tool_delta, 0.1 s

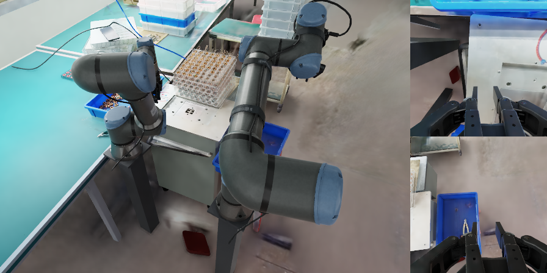R 364 541 863, 25 88 41, 86 -1 -52, 30. L -252 843 1126, 5 100 -5, 32 3 95, 25. Camera 962, 0 70 71, 100 0 0

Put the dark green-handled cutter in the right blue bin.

R500500500500500500499 L574485492499502474501
